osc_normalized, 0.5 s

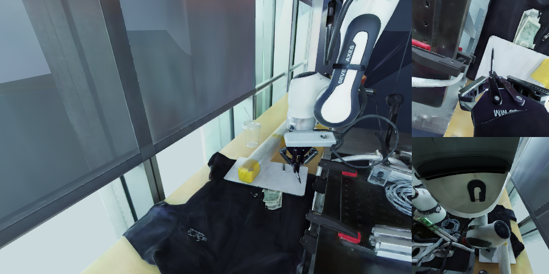R 442 -119 69, -1 -1 -100, 90 44 -1, 7. Camera 318 568 515, 56 -72 -41, -81 -58 -9

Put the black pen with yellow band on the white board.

[-0.007, -0.024, -0.074, 0.000, 0.000, 0.000, 1.00]
